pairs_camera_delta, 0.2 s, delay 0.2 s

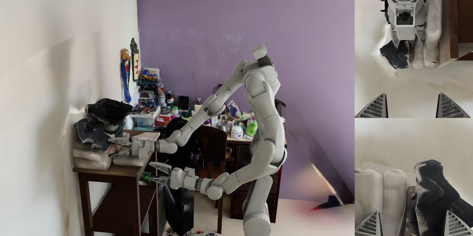R -366 164 1820, -98 2 -20, 6 -92 -38, 86. L -128 263 1656, -93 -21 31, -8 92 38, 69. Base. Camera 887, 0 -94 -34

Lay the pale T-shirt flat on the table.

R: position x=+8 y=-8 z=+23 rotation rx=+2.2 ry=+1.0 rz=+1.3 grip=+1 | L: position x=+1 y=-1 z=-1 rotation rx=+0.0 ry=-0.1 rz=+0.2 grip=+2 | base forward=+0 left=+0 turn_left=+0.2
